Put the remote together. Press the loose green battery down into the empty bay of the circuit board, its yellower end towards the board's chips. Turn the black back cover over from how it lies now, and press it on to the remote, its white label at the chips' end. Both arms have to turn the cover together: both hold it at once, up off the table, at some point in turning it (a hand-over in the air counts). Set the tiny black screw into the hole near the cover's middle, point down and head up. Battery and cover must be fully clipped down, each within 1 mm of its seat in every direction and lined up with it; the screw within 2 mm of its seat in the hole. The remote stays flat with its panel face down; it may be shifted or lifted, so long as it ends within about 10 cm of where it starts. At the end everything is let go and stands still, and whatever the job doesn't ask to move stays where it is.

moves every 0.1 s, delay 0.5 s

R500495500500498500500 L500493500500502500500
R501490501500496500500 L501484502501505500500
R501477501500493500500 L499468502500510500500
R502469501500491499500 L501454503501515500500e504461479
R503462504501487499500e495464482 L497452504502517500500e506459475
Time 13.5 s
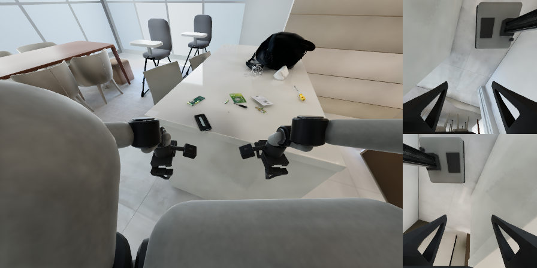C545 R559614319499600497498503600089e615525269 L469614320500600499502499400089e415524266

R505460507501486499500e493463479 L497456504502518500500
R509465516502486499460 L493471505501518501500
R510472525502486499460 L494482504501519501500
R511486531501485499460 L494488506501518501500
R512494536501485499475 L493490506501518501500e505489493
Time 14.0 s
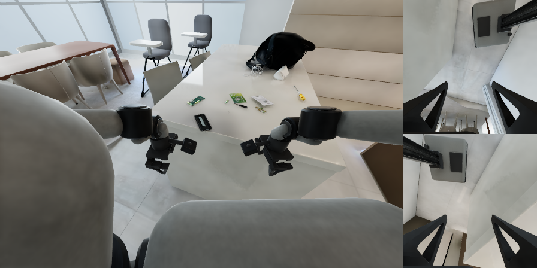C545 R557603319498600497483503599089e615518265 L470600319502600498482499402089e415516260

R508498525500491499491 L495494505501511501500e505490496
R506500522499491500500e496502514 L496493505502511501500
R506500529499486500500e495505518 L501492506502516500500
R508498527501490499500 L499493505501513500500
R506497527501490499500 L495493506501512501500
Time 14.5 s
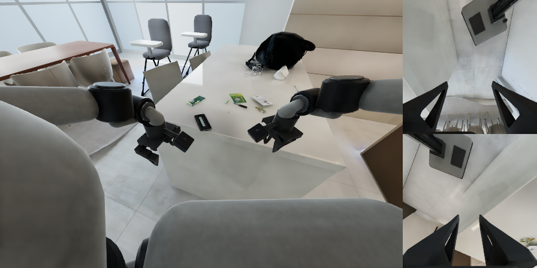C545 R562591331499600499459500591032e613510263 L468591320501600498452498412089e416508253

R506500530500487500500 L496494503501516501500
R508500527500491499500 L497494504501512500500
R507501524499490499500 L495495504501511500500
R505500529499485500500 L495494504501515501500
R507500527501490500500 L496495504501512501500
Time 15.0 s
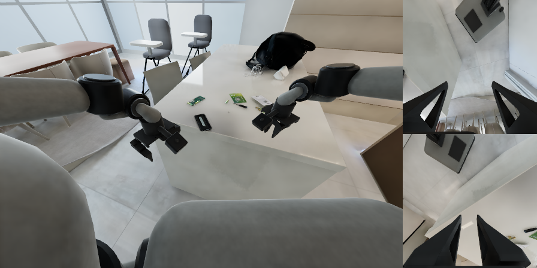C545 R564591342499600499443500582030e612513270 L467590321501600498435499424089e417506252

R507501523500491499500 L496495504500511501500
R504501524499489499500 L496496503500513501500
R506501527500491499500 L497496504501513501500
R503501514500494499500 L499497502500507500500
R502502510499495500500 L499497503500506500500
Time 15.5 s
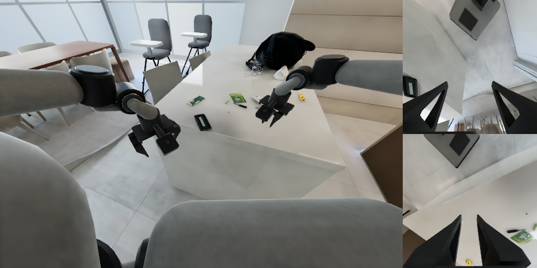C545 R568589358499600501430499571030e609518279 L466587322501600499420501441089e417506252

R505501512500495499500e490500512 L499497503501508500500
R506500514500495499500e489499512 L500497503501508500500
R503500511500495499500 L500497503501507500500
R500499509500496500500 L500497503501506500500
R501498508501497500500 L500498503500504500500
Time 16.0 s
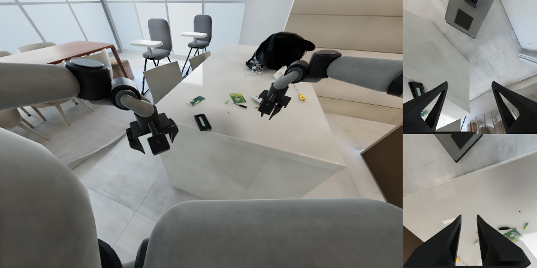C545 R568590366499600500420499560030e606523286 L464586322501600499411500454089e417506253

R503499506 L500498503500504500500
R503500506500498499500 L500498502501504500500e503497503
R503501506500497499500e491496507 L500498502501504500500
R504501505499497499500e490495507 L500497503501504501500
R502501504 L500497503501503500500
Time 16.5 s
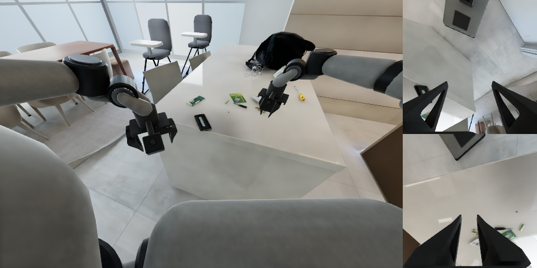C545 R570589371498600500416498555030e602523290 L464585323501600499407500463089e417506254

R499499503 L500497502
L499498502
R502499501 L500498502
R502499501 L500498502
R502499501 L500498501
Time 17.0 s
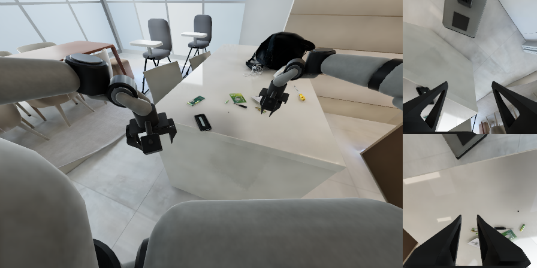C545 R571590373499600499415499552030e600523292 L464585323501600498406500467089e418506255

hold
hold
hold
hold
hold
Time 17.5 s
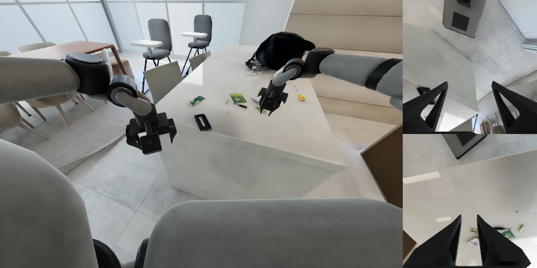C545 R571591373499600499415499552030e599523294 L464585323501600499405501467089e417506256

B504503500
B508506500
B513508500
B515510500
B517511500
B517511500
B517511500
B516511500
B516511500
B516511500
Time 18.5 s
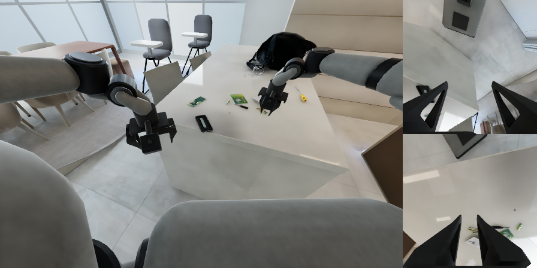C544 R569591375499600499415499552030e597524295 L462585325501600499405501468089e416506258

B516511500
B516511500
B516511500
B516511500
B517511500
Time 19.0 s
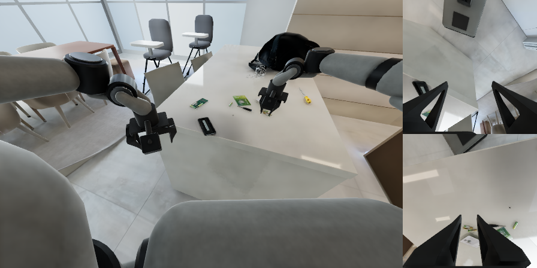C545 R570593374499600499414499551030e598526294 L463587324501600499406501467089e417508255

B517511500
B517511500
B517511500
B516510500
B516510500
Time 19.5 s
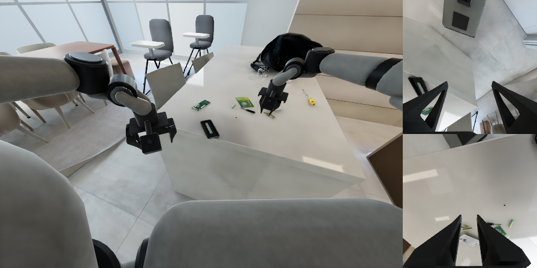C544 R568591375499600499414499551030e597524295 L461585324501600499406501467089e416506256

B516510500
B516511500
B516511500
B517511500
B517511500
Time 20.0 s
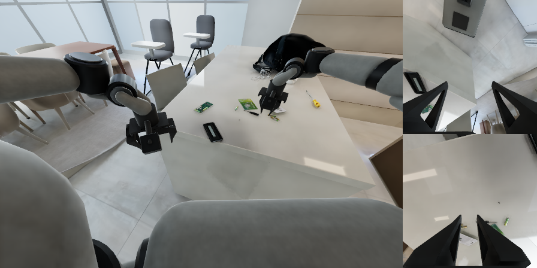C545 R570593376499600499414499551030e598526296 L463587325501600499406501467089e417508257

B517511500
B516511500
B516511500
B516511500
B516511500
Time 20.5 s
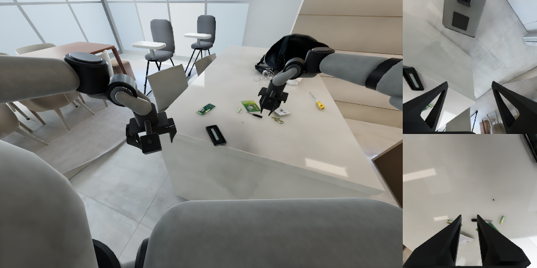C545 R569597374499600499414499551030e597530295 L462592324501600499406501467089e416513255

B516511500
B517511500
B517511500
B517511500
B516511500
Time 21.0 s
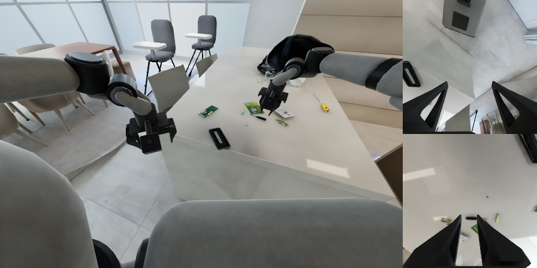C545 R570591375499600499414499550030e599524295 L464586323501600499406501466089e419507254

B516511500
B516511500
B516511500
B516511500
B516511500
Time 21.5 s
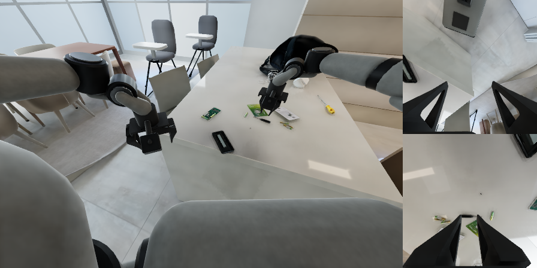C545 R571593372499600499416500553030e598526291 L463587324501600499405501470089e416509257

B516510500
B517510500
B517510500
B517511500
B516511500
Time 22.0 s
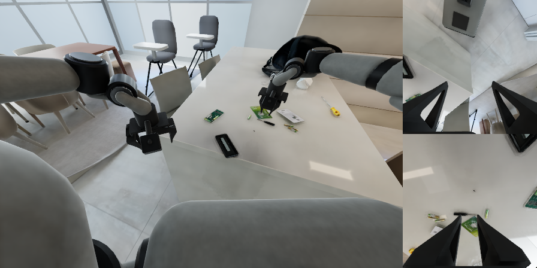C545 R570588372499600499414500552030e598521292 L463583322501600499405501468089e417504254

B516511500
B516511500
B516511500
B517511500
B517511500
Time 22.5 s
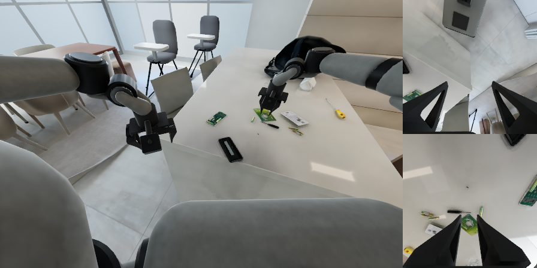C545 R573591376499600499414500551030e601525296 L466586325501600499406501467089e420507257

B512508500
B508505500
hold
hold
hold
